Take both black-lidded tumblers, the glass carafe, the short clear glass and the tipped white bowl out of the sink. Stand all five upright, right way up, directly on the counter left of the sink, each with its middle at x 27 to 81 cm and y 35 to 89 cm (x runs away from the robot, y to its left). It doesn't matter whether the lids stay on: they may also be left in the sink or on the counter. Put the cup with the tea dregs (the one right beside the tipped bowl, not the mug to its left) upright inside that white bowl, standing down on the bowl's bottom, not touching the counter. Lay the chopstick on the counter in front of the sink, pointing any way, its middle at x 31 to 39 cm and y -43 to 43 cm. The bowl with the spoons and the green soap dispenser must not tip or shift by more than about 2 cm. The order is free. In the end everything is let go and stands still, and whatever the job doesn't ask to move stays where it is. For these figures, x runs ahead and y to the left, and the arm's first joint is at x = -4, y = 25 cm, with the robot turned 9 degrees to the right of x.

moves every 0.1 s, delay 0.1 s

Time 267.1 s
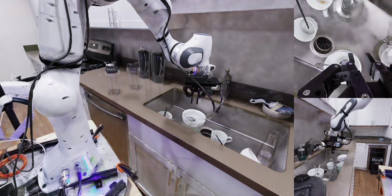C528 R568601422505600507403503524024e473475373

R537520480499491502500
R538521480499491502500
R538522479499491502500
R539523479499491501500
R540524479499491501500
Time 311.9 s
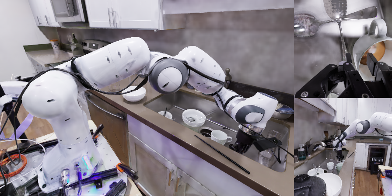C528 R609654374484598493408483465032e512535366

hold
hold
R498500500
R498499500
R498499500
R498499500
R498499500
R498499500
R498499500
R498499500
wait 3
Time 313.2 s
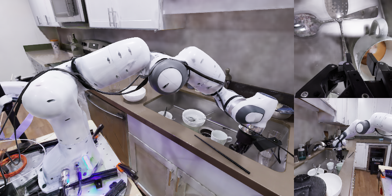C528 R609654374483598493408482464032e512535366

hold
R500499500500500500468
R500499500500500500468
R500499500500500500472
R500499500500501500482
R500499500500501500492
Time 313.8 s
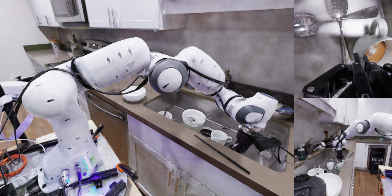C528 R608654374483598493408482464006e512535366

hold
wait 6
R501491500
R502483500
R503468501
R503454503
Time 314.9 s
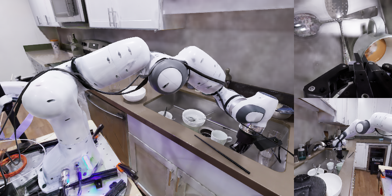C528 R609652374484598493408483464005e512533366

R502436504
R500424506
R488420513500503501496
R475421520500505501496
R456431531500508502496
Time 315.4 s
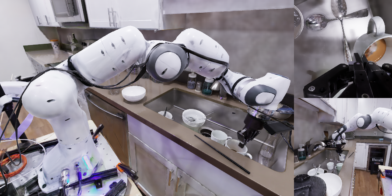C528 R613631375485599494408484465005e510523366

R442440539500511502496
R448461531500509502496
R444464532500510502496
R442464533501512501496
R445465532501512500496
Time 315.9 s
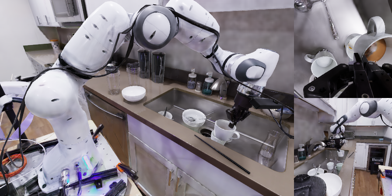C528 R598611388482598494405481477005e500501370

R449465531502511499496
R453467529502510498496
R455471527502510497496
R456474527502511497496
R456476527502511497496
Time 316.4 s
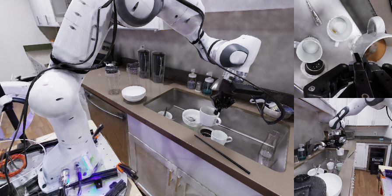C528 R584600398480598496403480487005e490488372

R456477528502511497496
R456478528502512497496
R456479528502512497496
R456480528502512497496
R456482528502512497496
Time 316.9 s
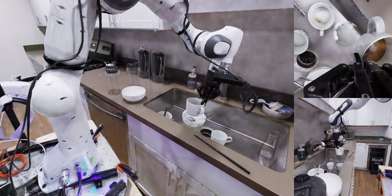C528 R569593407480598497402480499005e479479373

R456484528503513497496
R455486528503513497496
R455487528503513497496
R455488527502513497496
R455489527502513496496
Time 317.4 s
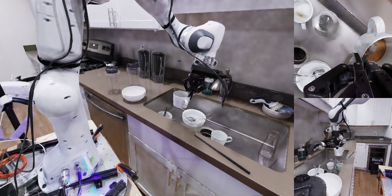C528 R552588418480598500403480514005e467472372

R455491527502514496496
R454491527503514496496
R454492527503514497496
R455492526503514497496
R456491526503514497496
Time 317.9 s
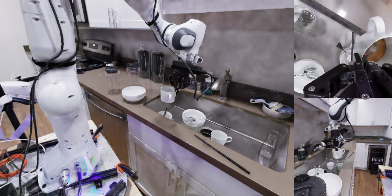C528 R538586427481598502406481527005e458467370

R456491526503514497496
R456491527503514497496
R457491527503514497496
R457492528503513497496
R458492528503513497496
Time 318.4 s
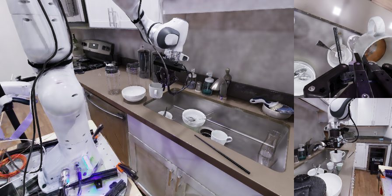C528 R520585438481598504411481541005e449464368

R459493529503512497496
R460494529503511497496
R460495530503509497496
R461496531504508497496
R462496532504507497496
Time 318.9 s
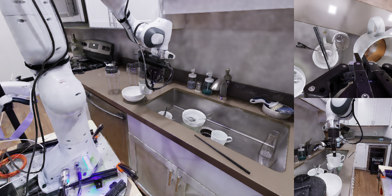C528 R504584448483598505415482550005e443463367

R463497533504507498496
R465497533503506498496
R470498531503505498496
R476498527504504498496
R481499523504503498496
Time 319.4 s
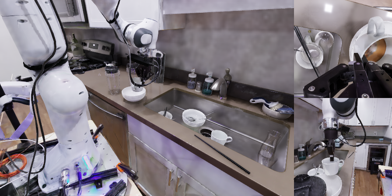C528 R491584458484599506417483553005e440463368

R485500520504503499496
R488500519503503499496
R490500518503503499496
R492500517503503499496
R493500517503502499496
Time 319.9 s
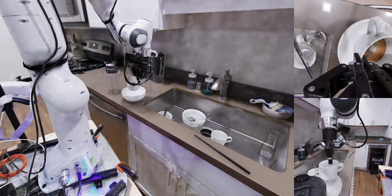C528 R486584462485599506417484554005e440463369

R494500517503502499496
R496499516503502499496
R497499516503502499496
R497498516503502499496
R499498515503502499496
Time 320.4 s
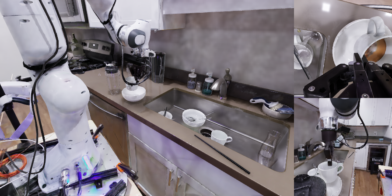C528 R484585464485599506417484554005e440463369

R500498514504502499496
R501498513504502499496
R501498512503502499496
R501498512503502499496
R501498512503502500496
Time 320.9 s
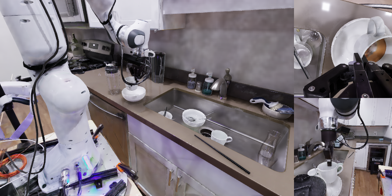C528 R483585465485599507417484554005e440463370

R500498510503502500496
R500498508
R500499504
R500499502
hold
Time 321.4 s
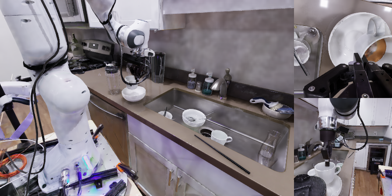C528 R483585467486598510418483555005e440463370

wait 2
R502508499
R504516499
R505529499
R505537498
R504535496
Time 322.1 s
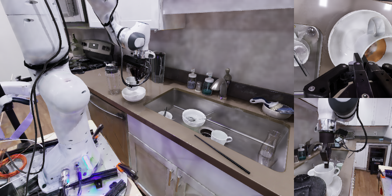C528 R484590468485598511419482556005e443464373

R503532495
R502527495
R502522494
R501518494499497498496
R501515493499497498496
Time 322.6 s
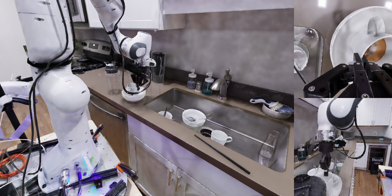C528 R485600469484598511420481557005e448467378

R501513493499496498496
R502512492500496498496
R502512492500496498496
R502512492499496498496
R501510492499496498496
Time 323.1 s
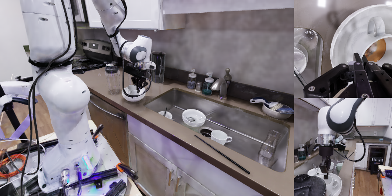C528 R485604469484598511421481558005e450468380

R501507492499496498496
R502504492500496498496
R502503492500496498496
R502503492500496498496
R502503492500496498496
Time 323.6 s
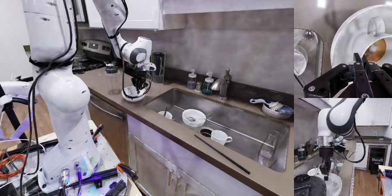C528 R485605469484598511420481557005e451468381

R502503492499497498496
R502503492499497498496
R502503492
R502503492
R502503492
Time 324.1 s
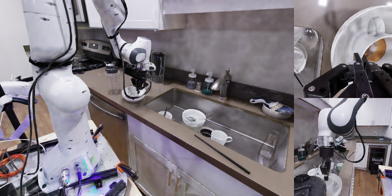C528 R485605469485598511418482555005e450468381

R501503493
R500502496499500500526
R498501501500500500526
R498501502500500501523
R497499505501500501513
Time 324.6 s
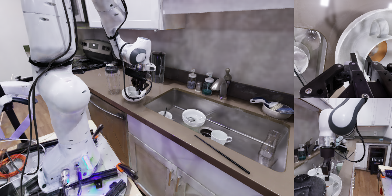C528 R486606467486599510418483555021e450468380

R498490505
R499482506
R502466503
R505453500
R513453493500501501500
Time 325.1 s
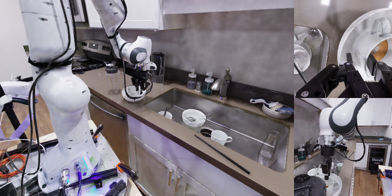C528 R488602467487599511418484554030e449467378

R521458487500502500500
R529473482500502500500
R533486479500502499500
R535496477500501499500
R534500477500501499500
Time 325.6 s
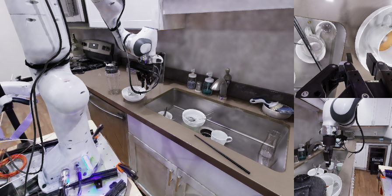C528 R500593459491599512419486557030e445464372

R535500478500501498500
R537500480501502497500
R538501482502502497506
R539502483502502496506
R539503483502502496505
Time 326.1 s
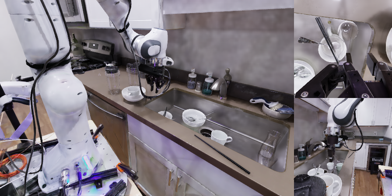C528 R513594449495599512420488559034e448464370

R540504484501502497500
R541504484501502497500
R542504485501501497500
R544504486502501497500
R545504487502502497500
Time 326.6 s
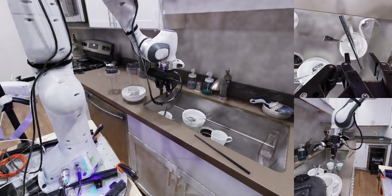C528 R529596437501599513421492561036e451465369

R547504488502502497500
R547504488502502496500
R548505488502502496500
R548506488502502497500
R548507488502502497500
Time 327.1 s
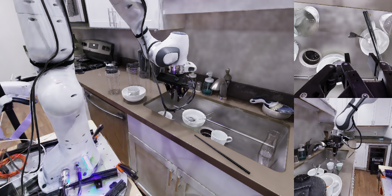C528 R544598427507599514423496563036e457467370

R549507489502502497500
R549508489502502497500
R549509490502502497500
R550510490503502497500
R550511490503502497500
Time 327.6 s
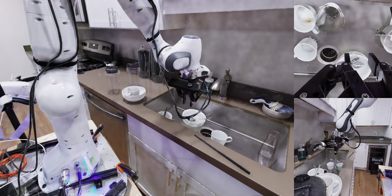C528 R559601417512598514424501565036e464470370

R550513490504502497500
R550513491504503497500
R550514491504503498500
R550515492504503498500
R550516492504503497500
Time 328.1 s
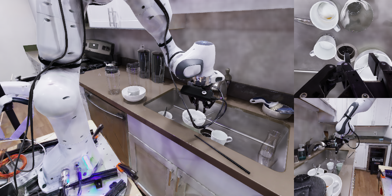C528 R573604409517598514425504566036e472474371

R551517492504503497500
R550518492505503497500
R551518492505502497500
R551519492505502497500
R551520493505503497500
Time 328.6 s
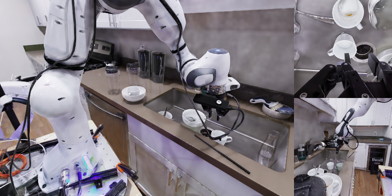C528 R589610398522597513427507568036e482481370

R551521494505503497500
R551522495506503496500
R551522495506503496500
R551523494506503496500
R551522494506503497500
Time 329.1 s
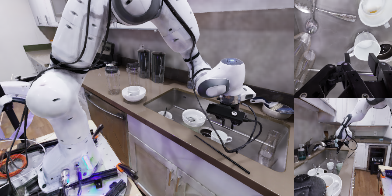C528 R602616390527596513429510570036e491489368

R552522494506503497500
R552522494507503496500
R552523494507502496500
R550522495507502496500
R547521497507503496500
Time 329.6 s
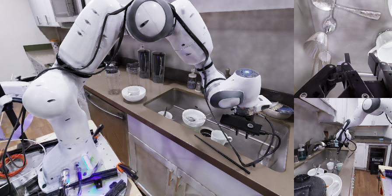C528 R617624380531594513431513572036e500500365

R542518501507503497500
R537515504507502497500
R532512506507502498500
R527510507507502498500
R523508508507502499500
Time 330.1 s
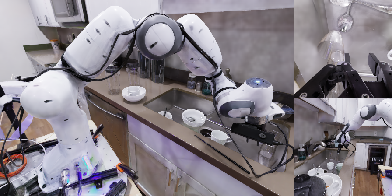C528 R627629375535593513433515573036e506509363

R520507509507501499500
R519507509507501500500
R517507509507501500500
R515506510507501500500
R513506511507501501500
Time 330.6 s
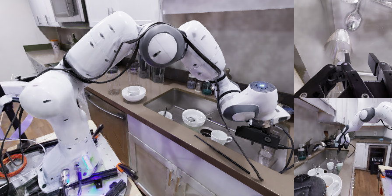C528 R631630373537592513434516573036e508513362

R512505512507501501500
R510504512506501501500
R508504513506501501500
R507503513506501502500
R506503513506501502500
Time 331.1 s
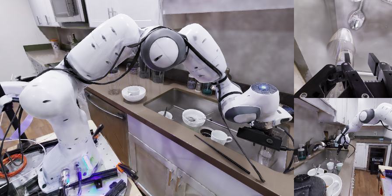C528 R633631373538592513434517573036e508515362

R506503513506501502500
R505503513506501502500
R505503511506501501500
R504502507504500501500
R503501503
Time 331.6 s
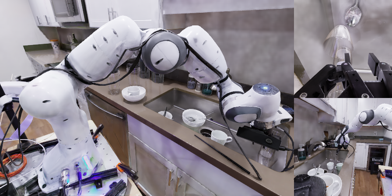C528 R634632376537592516435513575036e509517361

hold
hold
hold
R498499501
R498499500
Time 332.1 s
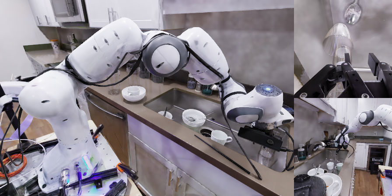C528 R635632376536592518434512575036e509518361

R498500500
R498500500
R498500500
R498500500
R498500500
R498500500
R498500500
R498500500
R498500500
R498499500
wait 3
R499498499
R499498499
R499498499
R500498499
R500499499
hold
hold
